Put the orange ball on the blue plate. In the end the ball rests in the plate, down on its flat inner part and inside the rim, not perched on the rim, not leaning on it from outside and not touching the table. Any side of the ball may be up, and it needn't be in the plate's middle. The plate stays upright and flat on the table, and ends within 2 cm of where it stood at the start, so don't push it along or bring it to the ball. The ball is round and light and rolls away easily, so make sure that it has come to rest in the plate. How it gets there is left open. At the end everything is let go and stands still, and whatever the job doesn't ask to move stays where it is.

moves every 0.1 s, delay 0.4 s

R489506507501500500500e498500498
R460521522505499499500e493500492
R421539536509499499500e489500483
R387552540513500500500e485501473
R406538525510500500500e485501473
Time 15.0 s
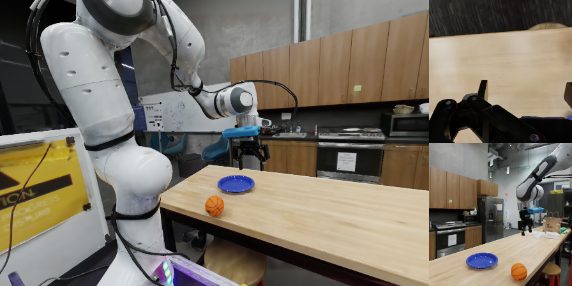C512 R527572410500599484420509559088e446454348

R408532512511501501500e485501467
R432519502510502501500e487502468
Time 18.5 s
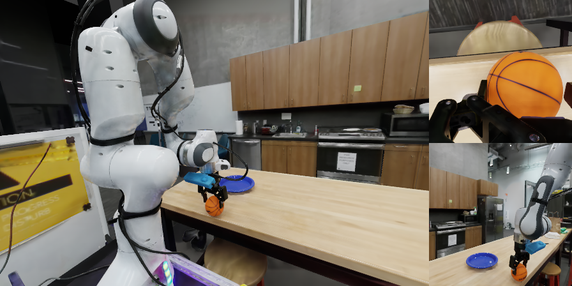C512 R485615422500600501421499561088e452457365

R504505503
R503504502
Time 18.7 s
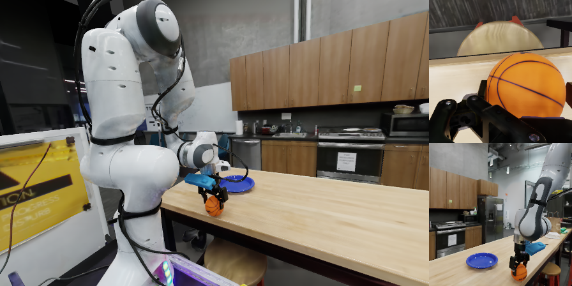C512 R485616422500600501421499561088e453457366

R502504501
R500502501
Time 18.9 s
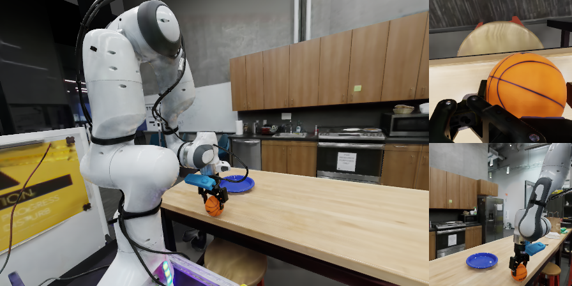C512 R485616422500600501421499561088e453457367

R500501500
hold
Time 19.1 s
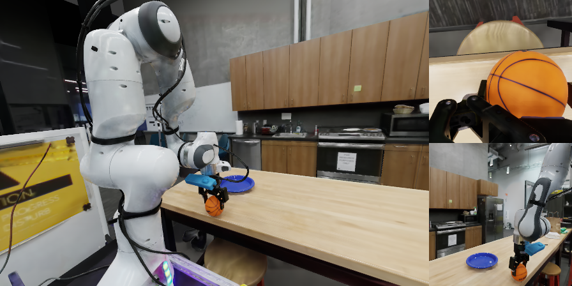C512 R486616422500600501420499560088e453457368

hold
R498499500
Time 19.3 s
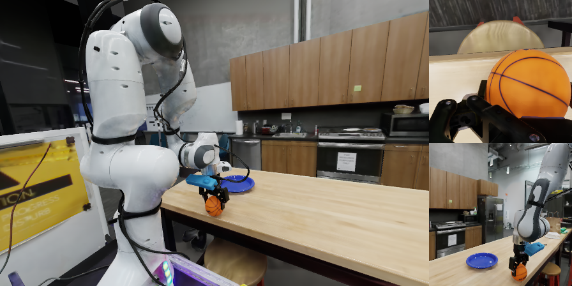C512 R486617422500600500419500559088e454458369

R498499500
R498499500
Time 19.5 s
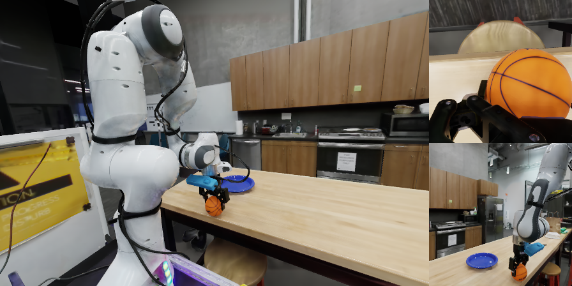C512 R486618423500600500419500559088e454458370

hold
hold
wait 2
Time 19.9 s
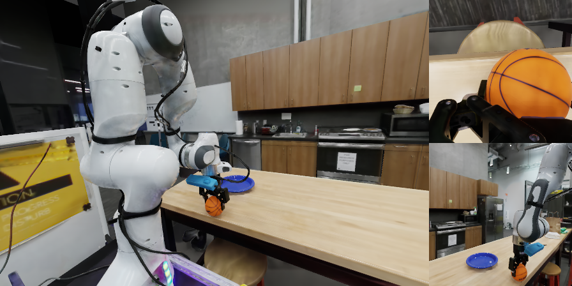C512 R486618423500600500419500559088e454458370

R500499499500501500460
R500499499500501500460
R500499499500501500460
R499499498500501500460
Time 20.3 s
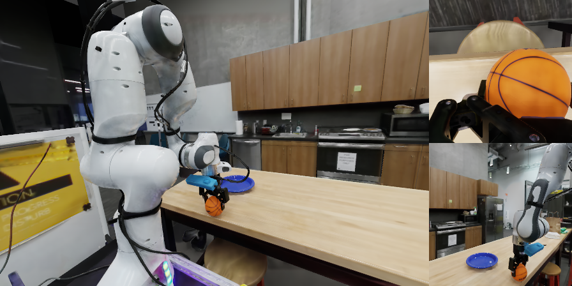C512 R486618423500600500419500559088e454458370

R499500498500501500460
R499500498500501500460
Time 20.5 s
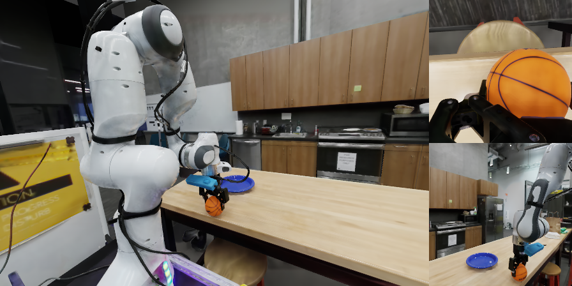C512 R486617423500600500419500559082e454458370

R499500498500500500460
R499500498
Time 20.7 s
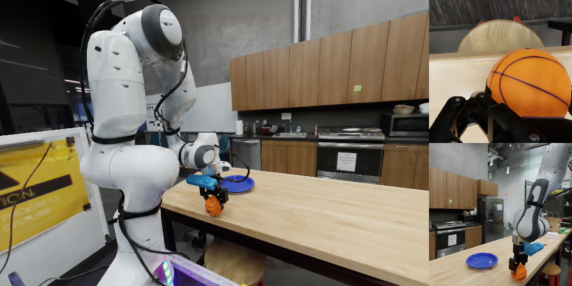C512 R486617423500600500419500559076e454458369

R499500498
R499500498
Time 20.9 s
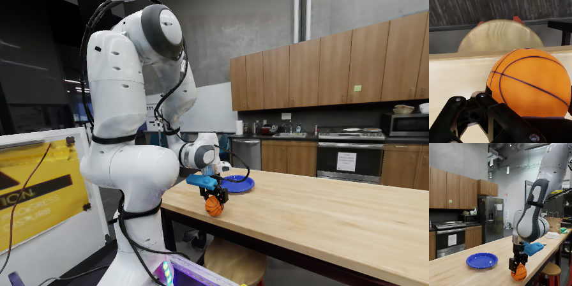C512 R486617423500600500419500559076e454458369

R499500498
R501484502
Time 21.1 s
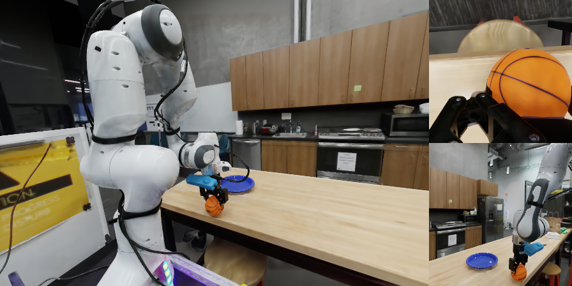C512 R486617423500600500420500559076e454458369

R504468507
R513454524
R522445540
R528453549
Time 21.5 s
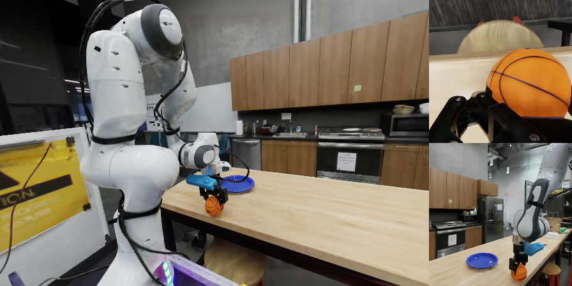C512 R486617423500600500420500559076e453458369

R530465551
R527479550
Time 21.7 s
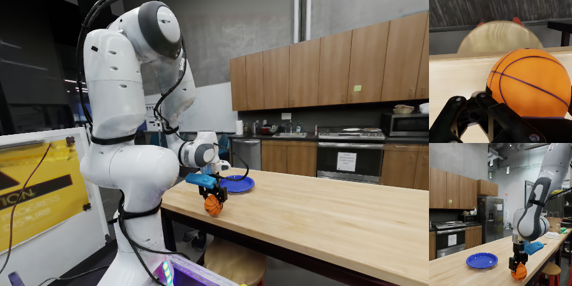C512 R485613424500600500419500559076e452457365

R520491539
R518498541497500501490
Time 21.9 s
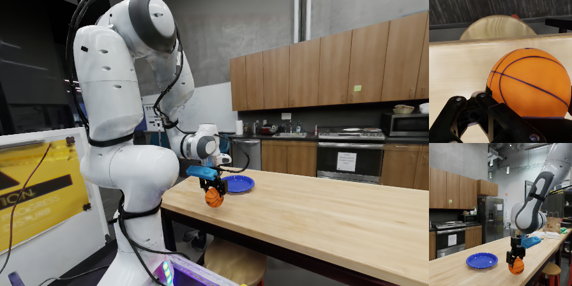C512 R489605430500600502419499559076e451456361

R519503545497500501490
R521503551497499501490
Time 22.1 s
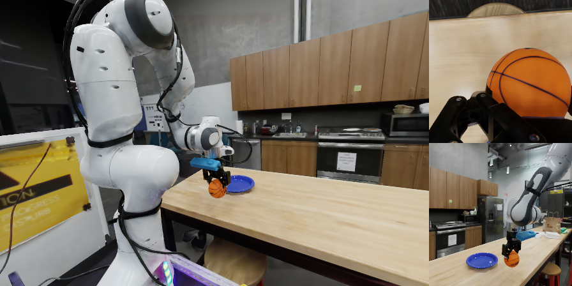C512 R492601435501600502420499559076e451456360

R518504544497499501490
R519506546497499501490
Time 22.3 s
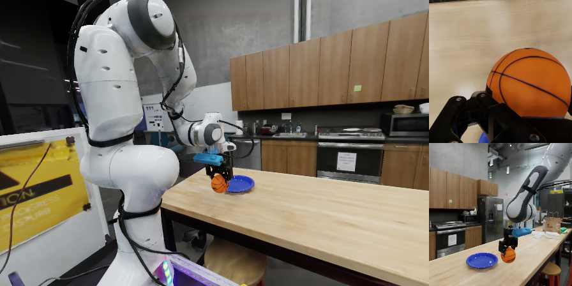C512 R495599440501600503420499560076e451456362

R520507548498498501490
R522507552498498501490
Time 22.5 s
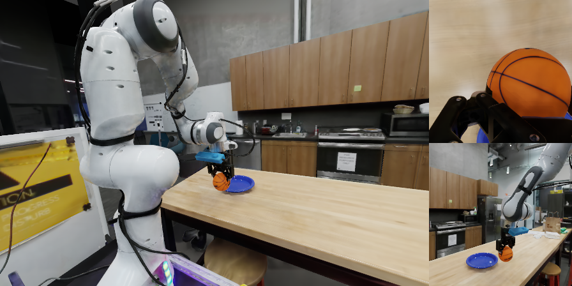C512 R497598444501600502420500560076e452457366

R518507544498498502490
R519510545498498502490
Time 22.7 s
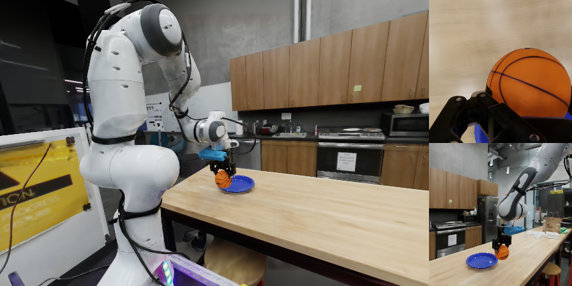C512 R500598450501600502421500561076e453458370

R520512547498498502490
R521512549498497501490
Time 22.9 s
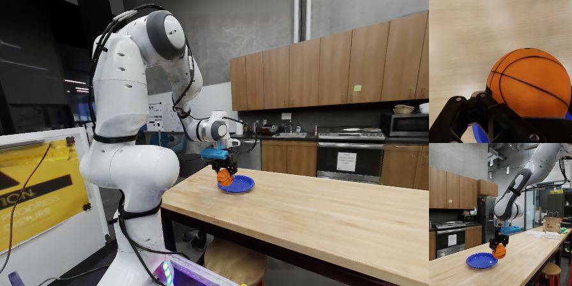C512 R502598455502600502421500561076e455460374

R519512543498497501490
R516516538498497502490
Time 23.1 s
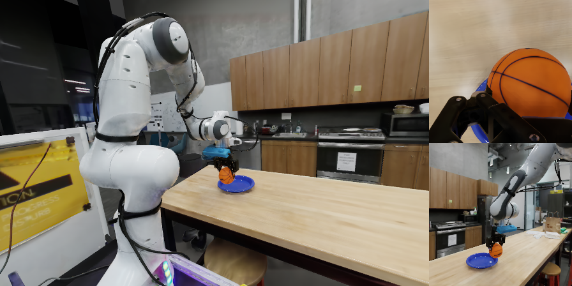C512 R505598461501600502421500561076e456461379

R514519532498498502490
R512520528498498502490
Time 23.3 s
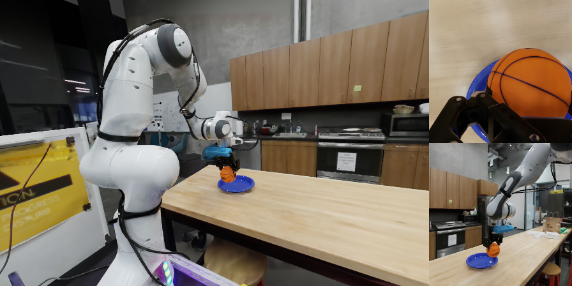C512 R507598466501600502421500561076e457464383

R511519525498498502490
R508517522498498502490
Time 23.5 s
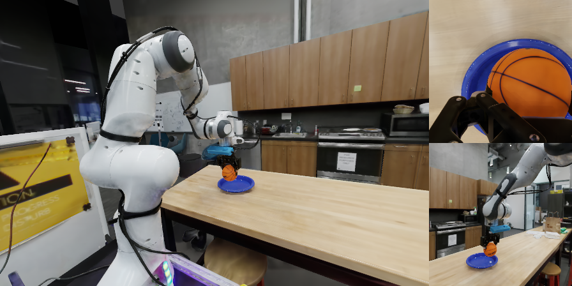C512 R510599471502600502421500561076e458466387

R507515520499498502490
R506513518499497502490
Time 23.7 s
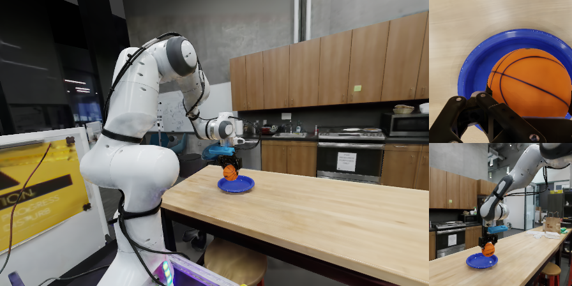C512 R511601474502600501421500561076e460468390

R505513517499497502490
R505512516499497502490
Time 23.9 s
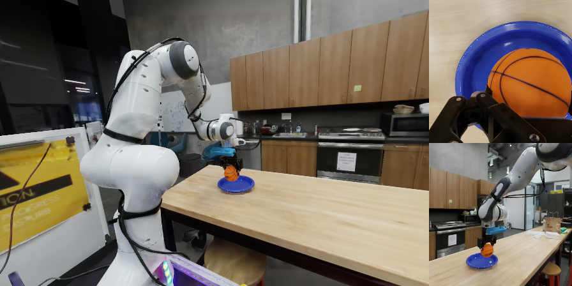C512 R513603477501600501421501561076e461471393

R505512515499498502490
R503511513499498502490
